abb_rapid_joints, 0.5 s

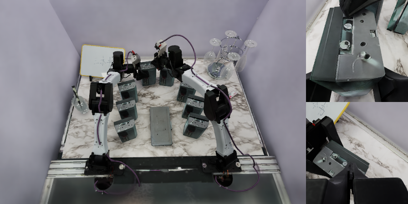R joints 27 130 111 3 -18 -5, 561 44 191, 66 69 -28, 72 -69 -1, 3. L joints -7 141 107 10 71 21, 554 83 111, 17 -98 -14, -98 -18 1, 59. Camera -146 61 940, 50 -1 -87, -2 -100 1
T_ROB_R: MoveAbsJ [27.2,130.3,110.8,2.6,-17.9,-5.0], vmax, fine, tool0;
T_ROB_R: g_MoveTo 2.6;
T_ROB_L: MoveAbsJ [-6.7,140.6,106.8,10.5,71.4,21.4], vmax, fine, tool0;
T_ROB_L: g_MoveTo 59.1;

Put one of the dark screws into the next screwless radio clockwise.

T_ROB_R: MoveAbsJ [27.3,129.6,110.1,3.7,-17.9,-4.9], vmax, fine, tool0;
T_ROB_R: g_MoveTo 0.0;
T_ROB_L: g_MoveTo 48.2;
